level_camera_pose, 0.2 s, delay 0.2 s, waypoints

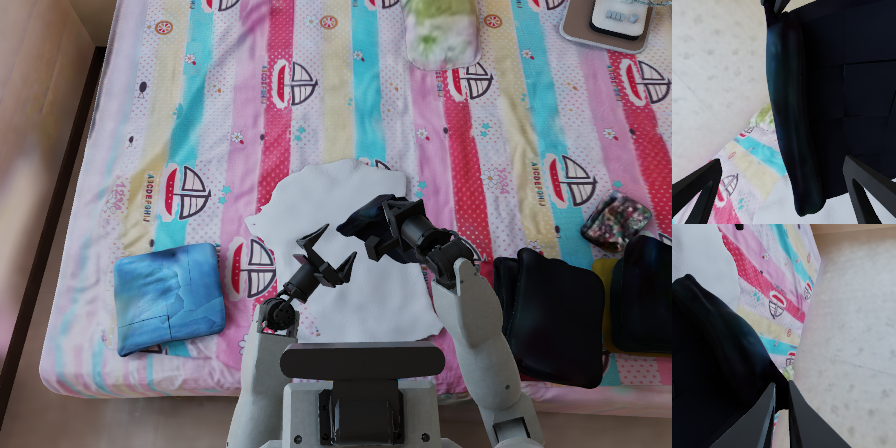R 102 981 480, -46 48 75, -24 -88 41, 10. L -2 1084 442, 63 -1 78, 66 54 -52, 89. Camera 1418, -1 91 41, 100 1 0
R526745370454548575476412541010 L500771360563499578566554448089

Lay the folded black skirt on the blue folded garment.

R526745370453547575477412541000 L504770366563499578566554448090
